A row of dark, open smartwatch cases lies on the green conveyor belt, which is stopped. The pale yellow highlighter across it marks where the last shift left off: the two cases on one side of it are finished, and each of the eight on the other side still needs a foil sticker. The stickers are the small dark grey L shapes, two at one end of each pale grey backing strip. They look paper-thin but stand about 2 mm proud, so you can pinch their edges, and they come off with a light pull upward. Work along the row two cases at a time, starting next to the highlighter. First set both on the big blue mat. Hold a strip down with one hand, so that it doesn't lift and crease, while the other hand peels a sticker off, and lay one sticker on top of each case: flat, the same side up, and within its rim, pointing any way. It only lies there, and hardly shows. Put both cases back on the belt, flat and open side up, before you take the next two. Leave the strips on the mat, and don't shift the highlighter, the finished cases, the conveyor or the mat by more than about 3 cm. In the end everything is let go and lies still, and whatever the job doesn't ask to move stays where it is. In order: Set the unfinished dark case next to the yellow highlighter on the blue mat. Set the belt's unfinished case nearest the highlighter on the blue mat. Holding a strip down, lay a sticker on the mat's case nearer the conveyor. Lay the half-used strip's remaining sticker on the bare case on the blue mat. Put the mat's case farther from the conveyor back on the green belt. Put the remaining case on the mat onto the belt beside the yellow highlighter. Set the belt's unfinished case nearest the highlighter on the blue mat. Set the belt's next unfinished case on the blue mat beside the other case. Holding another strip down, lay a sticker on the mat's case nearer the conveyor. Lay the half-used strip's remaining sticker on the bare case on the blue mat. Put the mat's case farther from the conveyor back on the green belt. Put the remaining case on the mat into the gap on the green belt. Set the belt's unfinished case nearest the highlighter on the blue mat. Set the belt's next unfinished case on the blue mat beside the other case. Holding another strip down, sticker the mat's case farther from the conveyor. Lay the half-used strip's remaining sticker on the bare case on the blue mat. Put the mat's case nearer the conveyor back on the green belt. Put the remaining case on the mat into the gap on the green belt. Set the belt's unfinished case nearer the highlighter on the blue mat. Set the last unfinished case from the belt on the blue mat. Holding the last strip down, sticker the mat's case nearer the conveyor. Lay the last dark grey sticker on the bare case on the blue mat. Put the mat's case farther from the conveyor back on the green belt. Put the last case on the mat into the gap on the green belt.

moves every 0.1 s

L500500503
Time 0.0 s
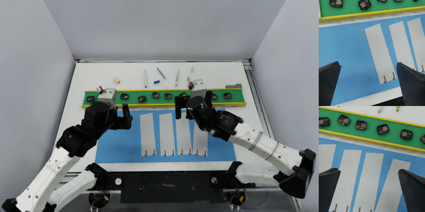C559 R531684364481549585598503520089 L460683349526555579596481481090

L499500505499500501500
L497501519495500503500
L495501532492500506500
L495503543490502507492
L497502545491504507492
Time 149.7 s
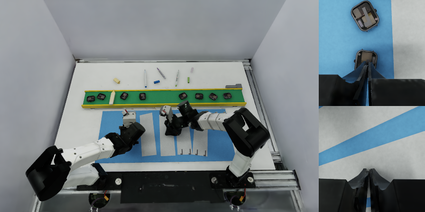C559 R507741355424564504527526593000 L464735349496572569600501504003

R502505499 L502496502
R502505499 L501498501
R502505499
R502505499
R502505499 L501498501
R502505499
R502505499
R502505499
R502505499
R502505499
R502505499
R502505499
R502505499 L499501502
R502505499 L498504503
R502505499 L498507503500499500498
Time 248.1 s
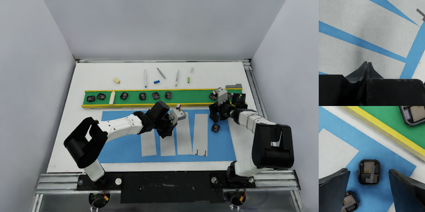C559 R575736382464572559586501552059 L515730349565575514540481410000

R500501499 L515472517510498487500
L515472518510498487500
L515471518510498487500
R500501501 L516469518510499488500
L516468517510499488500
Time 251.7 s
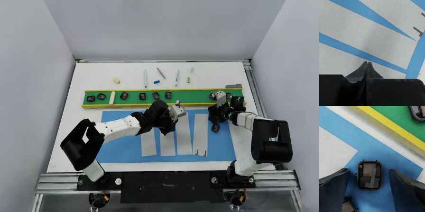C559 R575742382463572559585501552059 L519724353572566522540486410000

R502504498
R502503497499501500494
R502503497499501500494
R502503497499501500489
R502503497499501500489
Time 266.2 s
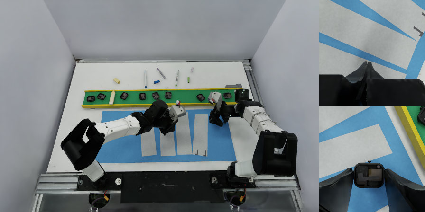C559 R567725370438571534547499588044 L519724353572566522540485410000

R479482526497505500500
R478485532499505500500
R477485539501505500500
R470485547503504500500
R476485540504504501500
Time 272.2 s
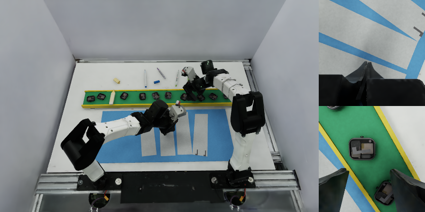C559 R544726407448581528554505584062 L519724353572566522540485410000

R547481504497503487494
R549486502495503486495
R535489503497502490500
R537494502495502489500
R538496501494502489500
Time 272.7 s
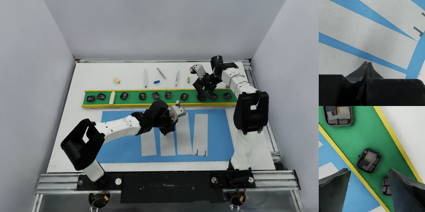C559 R559724407460588524558504582057 L519724353572566522540485410000

R541493504494502488500
R535492504496502490500
R531495501497502491500
R524498500497501493500
R521499502498501493500
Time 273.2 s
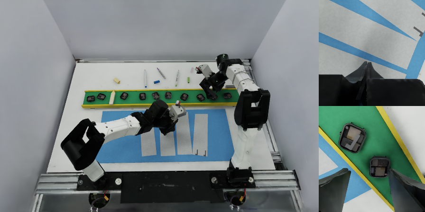C559 R570726407469593519560504580057 L519724353572566522540485410000

R518498505499501494500
R513498506501501496500
R508498507502500497500
R505498508503500498500
R505501507503500498500
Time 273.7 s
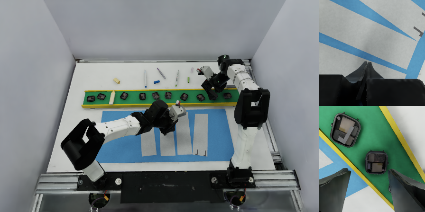C559 R573728406472595517560504580057 L519724353572566522540485410000

R505503506
R504505506
R504504507502501498500
R504501508503501498500
R504500508503501499500
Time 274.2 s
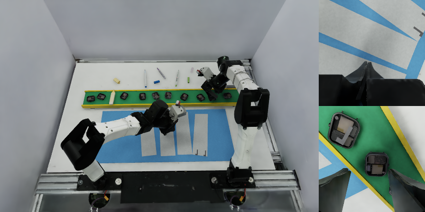C559 R573730406472595516560504580057 L519724353572566522540485410000

R504499507
R503498507
R503497507
R503497506
R503497506
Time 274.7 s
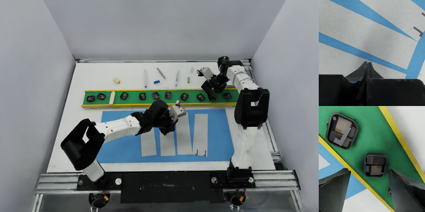C559 R574730407473595517560503580057 L519724353572566522540485410000

R503497505
R502497504
R500497504
R499497503
R499497503
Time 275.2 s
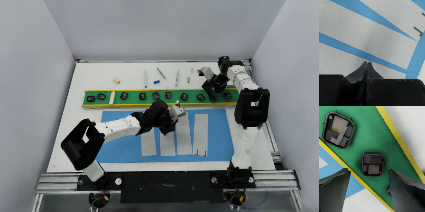C559 R574730407473595518560502580057 L519724353572566522540485410000

R499497503
R499498502
hold
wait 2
R500505499
R502509500
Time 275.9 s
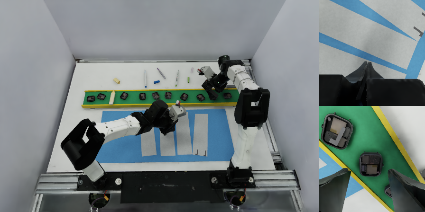C559 R574729408473594519560501580057 L519724353572566522540485410000

R503515500
R503522499
R503525496
R503525495
R503517496
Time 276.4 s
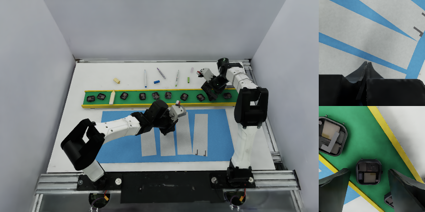C559 R575734409473594520561501579057 L519724353572566522540485410000

R502511497
R502508497499500500494
R502508496499500500494
R502508496498500500489
R502508494498500500489
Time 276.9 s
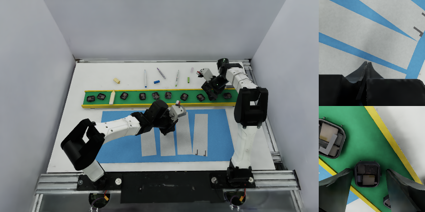C559 R575735410473594520561500579047 L519724353572566522540485410000

R503508494498500499489
R503508494498500499489
R503508495498500499489
R503507495498500499489
R503507496497500499489
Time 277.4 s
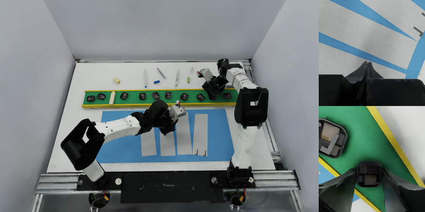C559 R574735409472594521560500580036 L519724353572566522540485410000

R503507496497500499494
R504507496498500499494
R503502496498500499494
R503497496498500499504
R503479495
R503461495
R505449492498504499500
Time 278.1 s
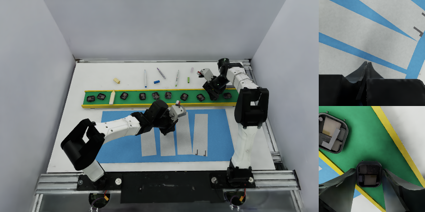C559 R575734408473595519561501580036 L519724353572566522540485410000

R503440490500507500500
R502450478501513500500
R503457467501519501500
R504461462504525501500
R505465466506528501500
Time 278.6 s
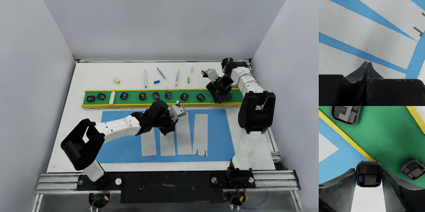C559 R578726397478596516572505569036 L519724353572566522540485410000

R506477471508529501500
R505488475508530501500
R504503481508527501500
R503510489509524501500
R501506501511518501500
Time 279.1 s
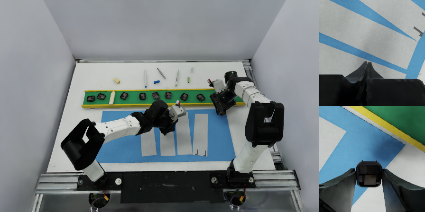C559 R581731382485597518588504548036 L519724353572566522540485410000

R500506510511513501500
R499502517512509501500
R498501518512506501500
R497500516511505501500
R497499516509504501500
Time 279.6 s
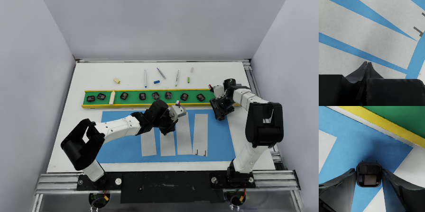C559 R582741380488597523592502540036 L519724353572566522540485410000

R497497516508503501500
R497496516508503501500
R497499513506503501500
R496500510505503501500
R496499511504503502500
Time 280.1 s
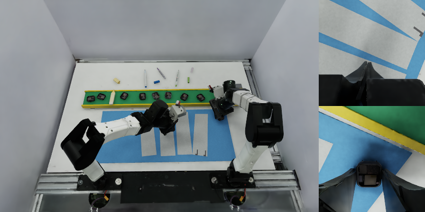C559 R582743381488596526592501540036 L519724353572566522540485410000

R496501511504503502500
R496503511504503502500
R496503510504503502500
R496502511504503502500
R496502511504502501500
R496502511504502501500
R496502511504502502500
R496502510504502501500
R496502511504502501500
R496502511504502501500
R496502510504502502500
R496502511504502502500
R496502511504502501500
R496502511504502501500
R496502511504502501500
R498501505504502502490
R500500499504502502490
R500500499504502501519
R500500500503502501520
R499499500501502501517
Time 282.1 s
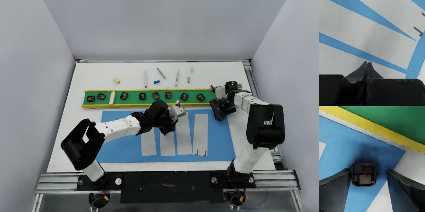C559 R584743382489595530593498538053 L519724353572566522540485410000

R493500497
R493500497
R493500497
R493500497
R492496497
R492492497
R492477497
R493461497
R496446506500502502500
R500431519502504502500
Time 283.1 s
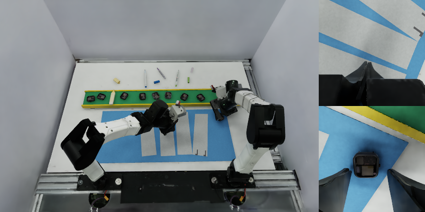C559 R585739381489596525593501538054 L519724353572566522540485410000

R506435535506507502505
R512449539505510502505
R515469536501512502500
R516484535498512502500
R515487537498512502500
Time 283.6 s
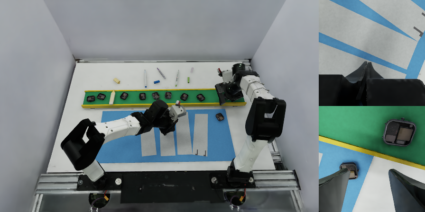C559 R591728396492595529596500529059 L519724353572566522540485410000

R514484537501512501500
R510481531503510501500
R507484525503509501500
R505486521503508501500
R505488521503508501500
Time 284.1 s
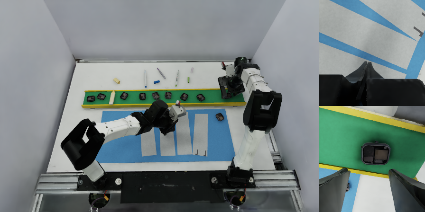C559 R595729406494596529598500520059 L519724353572566522540485410000

R504488518503507501500
R502488514503505501500
R500488511504504501500
R498489509504503501500
R498490510505503501500
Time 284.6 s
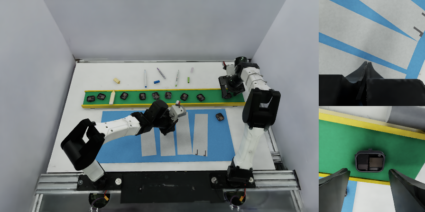C559 R597732408495596528598500518059 L519724353572566522540485410000

R498492510505503501500
R498493509505503501500
R497495508504503501500
R497494507504503501500
R497491508504503501500
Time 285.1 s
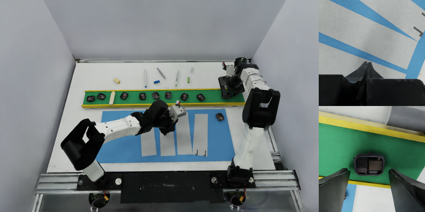C559 R597733409495596528599500517059 L519724353572566522540485410000

R497490507504503501500
R497489508504503501500
R497489508504503501500
R497489507504503501500
R497489507503502501500
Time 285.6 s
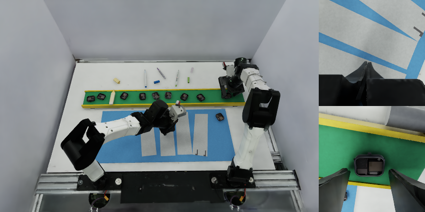C559 R597733409495596529599500515059 L519724353572566522540485410000

R498489506503501501500
R498489506503500500500
R498490505
R498492504
R499494502
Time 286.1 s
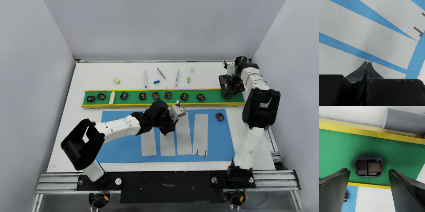C559 R597732411496595531599500514059 L519724353572566522540485410000

R499495501
R499497499
R499497499
R500497499
R500497499
R500497499
R500497499
R500497500
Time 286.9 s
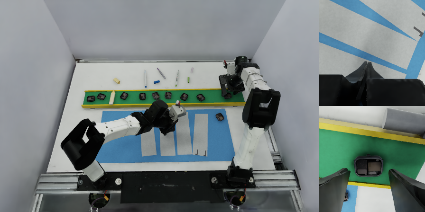C559 R597731410496595531599500514059 L519724353572566522540485410000

R500497500
R500497500
R500498500
R500498500
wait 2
R500502500
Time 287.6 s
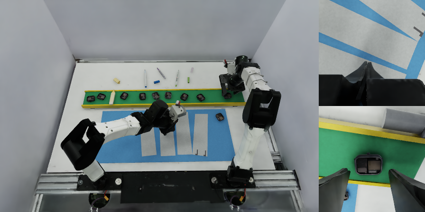C559 R597730411496595532599500514059 L519724353572566522540485410000

R499502500
R499506500500499500500
R499509499500497500500
R500515499500496500500
R499521498499495500500
R499522498499496501500
R498521499500497501500
R499519500
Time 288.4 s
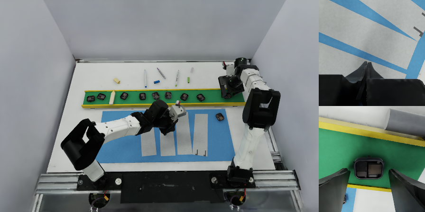C559 R597734410495595532599500517059 L519724353572566522540485410000

R498516500
R498512500499498501494
R498511500499498501494
R498512499499498501489
R499511499499498501489
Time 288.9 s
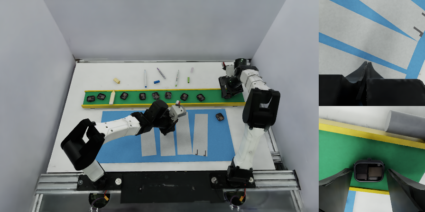C559 R597734411495594533598499518052 L519724353572566522540485410000

R498512498498499501489
R499510498498499500489
R499509498498499500489
R499509498498500500494
R500509498498500500494
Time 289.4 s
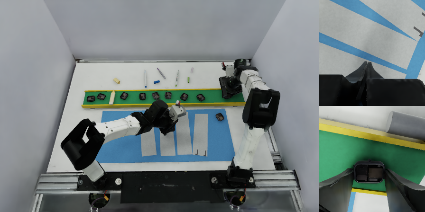C559 R596735411494594533598500518044 L519724353572566522540485410000

R500504498498500500494
R500498498498500500504
R500480498
R499463497
R499451493498505500500
R498444490500509500500
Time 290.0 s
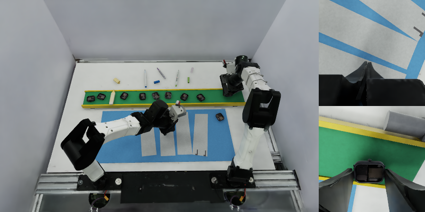C559 R597730411494595532598500519044 L519724353572566522540485410000

R496455478499516500500
R495461469500523500500
R494465466502528499500
R493471464503531498500
R493476468504532497500
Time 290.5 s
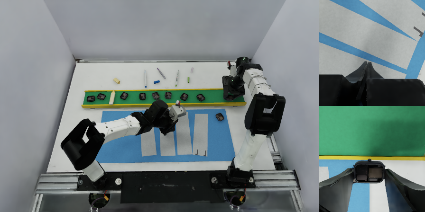C559 R594724399499596528600502496044 L519724353572566522540485410000

R495481472504533497500
R496483474505534496500
R497483475506535496500
R498483474506535496500
R498482474506535496500
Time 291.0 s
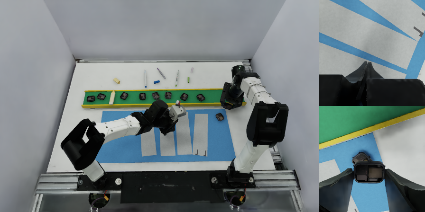C559 R590725386509597524593500463044 L519724353572566522540485410000

R498482474506535496500
R498484472506535495500
R498486470505535495500
R498487468504535495500
R499492467503535495500
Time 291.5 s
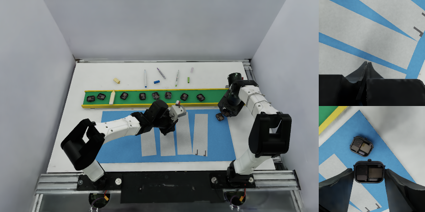C559 R587724376518596521575500434044 L519724353572566522540485410000

R500499465502535495500
R501512467502532495500
R502520471502529495500
R504514483503522495500
R506512496505516494500
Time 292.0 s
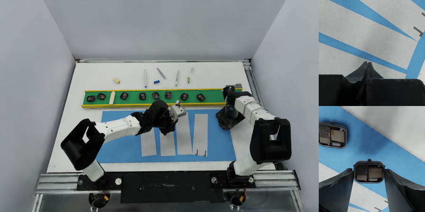C559 R584733362524597510554495416044 L519724353572566522540485410000

R507509505507511494500
R507512505506508494500
R507511503505507494500
R507509505504506494500
R507507505503505494500
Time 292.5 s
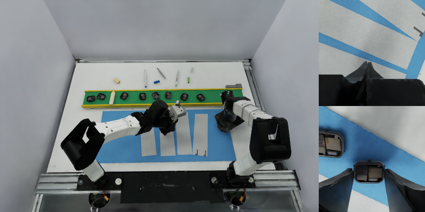C559 R584740363525596513548499412044 L519724353572566522540485410000

R508506505503504494500
R508505503502504494500
R508504502502503494500
R508503502501503494500
R508502502501503494500
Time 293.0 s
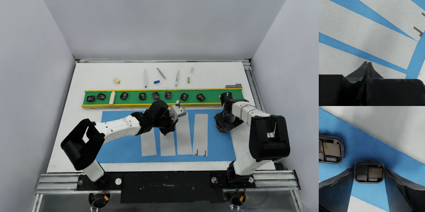C559 R584743363525596513547500412044 L519724353572566522540485410000

R508503502501503494500
R508503502501503494500
R508503502501503494500
R508503502501503495500
R508503502501504495500
R508503502501504495500
R508503502501503495500
R508503502501503495500
R508503502501504495500
R508503502501504495500
R508503502501504495500
R508503502501503495500
R508503502501503495500
R508503502501503495500
R504502500501504495490
R500500499501504495490
R500500499501504495519
R500500499501504496519
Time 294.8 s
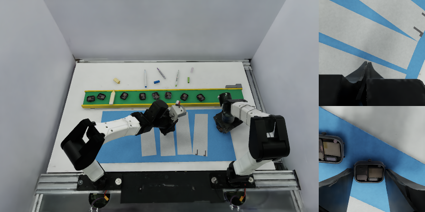C559 R584743362528595513548498412053 L519724353572566522540485410000

R501499499501503497516
R499499504502503498500
R499500504502503498500
R499500504503503498500
R499500504503503498500
R499496504503503498500
R499492504502503499500
R499477504502503499500
R499462504502503499500
R496453504504501498500
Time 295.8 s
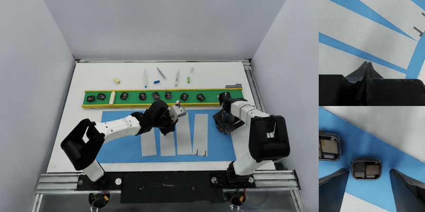C559 R584740363528595513548498412062 L519724353572566522540485410000

R495448500504499496500
R489459488504494494500
R485470480504489491500
R482479474505485489488
R482485470506482486488
